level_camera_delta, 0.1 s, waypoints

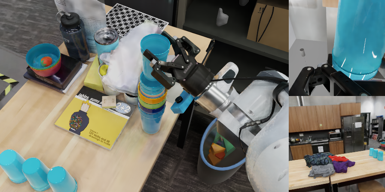R 25 508 520, -75 -41 51, -56 0 -83, 74. Camera 910, 0 82 58, 100 0 0

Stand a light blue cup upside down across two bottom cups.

R498497498500499500479
